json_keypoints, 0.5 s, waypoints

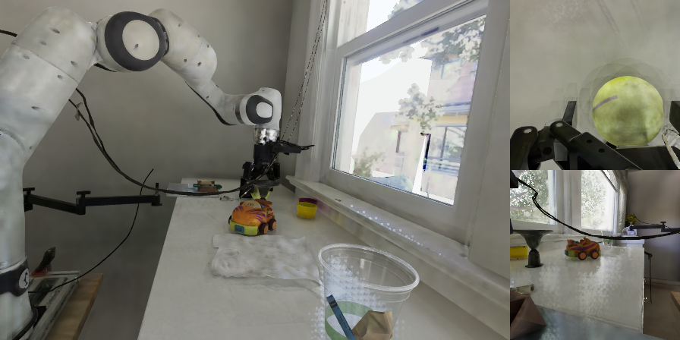R 612 304 31, -2 -1 -100, -91 -42 2, 88. Camera 306 -588 232, 30 95 -13, 95 -29 8
{"arm": {"points": [613.5, 304.7, 151.0, 660.4, 326.4, 30.1, 563.0, 280.8, 31.9]}}

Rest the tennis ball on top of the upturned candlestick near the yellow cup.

{"arm": {"points": [609.0, 302.2, 149.9, 657.4, 324.0, 29.7, 560.3, 278.7, 30.2]}}
